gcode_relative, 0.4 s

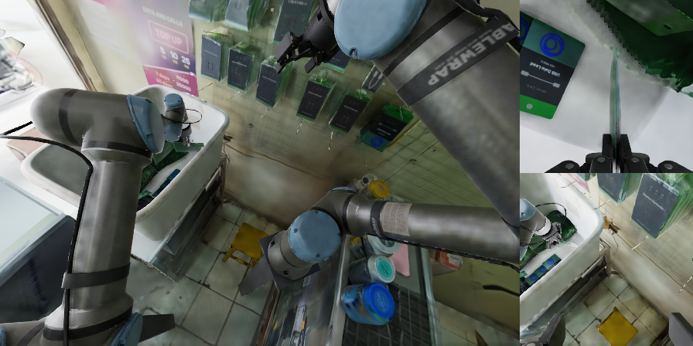R 370 -353 435, 48 3 -88, 2 -100 -2, 88. L 731 -91 -162, 14 -9 -99, 95 -26 16, 9. Camera -59 -40 663, 49 -36 -80, -37 -91 19

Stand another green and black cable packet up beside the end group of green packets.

T2 G91 G1 X-2.1 Y15.6 Z17.3 A0.0 B1.1 C6.3 S0.0
